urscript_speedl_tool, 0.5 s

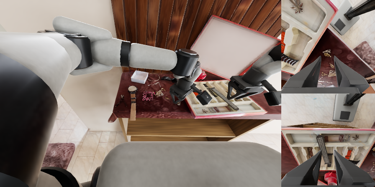R 404 302 275, 1 100 0, -100 1 -7, 34. L 183 352 301, 1 100 0, -77 1 -64, 38. Base. Camera 374, 0 72 70, 100 -1 0

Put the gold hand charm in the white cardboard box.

speedl(in_tool([0.000, 0.000, 0.000, 0.00, 0.00, 0.00]), a=5) # right
rq_move(159) # right
speedl(in_tool([0.004, 0.001, 0.019, 0.00, 0.01, 0.00]), a=5) # left
rq_move(146) # left
set_base([0.000, 0.000, 0.000])
